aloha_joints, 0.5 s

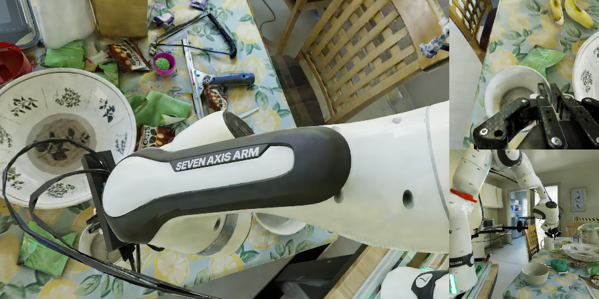R joints 12 26 23 -119 80 165 66, 555 382 152, 26 60 -76, 93 -37 2, 9. Camera 404 355 795, 15 -35 -92, -68 -71 16
[0.212, 0.453, 0.394, -2.071, 1.391, 2.884, 1.149, 0.11]

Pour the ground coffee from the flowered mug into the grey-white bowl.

[0.220, 0.599, 0.408, -1.972, 1.570, 2.976, 1.013, 0.00]
